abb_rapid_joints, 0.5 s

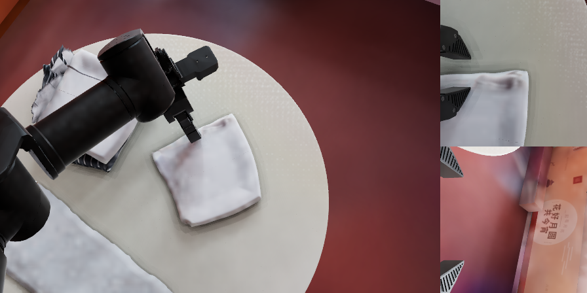R joints 5 -14 -21 -139 12 74 48, 478 -340 176, 77 21 -60, 26 -97 -1, 108. L joints -69 31 -73 -59 27 65 -49, 570 232 27, 6 -18 -98, -71 -70 8, 41. Camera 200 32 957, 35 12 -93, 33 -94 0
T_ROB_R: MoveAbsJ [4.6,-13.7,-20.8,-138.9,11.7,74.4,48.3], vmax, fine, tool0;
T_ROB_R: g_MoveTo 107.8;
T_ROB_L: MoveAbsJ [-69.4,31.2,-72.7,-58.8,26.7,64.5,-48.7], vmax, fine, tool0;
T_ROB_L: g_MoveTo 40.6;

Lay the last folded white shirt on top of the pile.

T_ROB_L: MoveAbsJ [-69.4,31.5,-72.5,-59.6,26.8,64.5,-48.6], vmax, fine, tool0;
T_ROB_L: g_MoveTo 0.0;
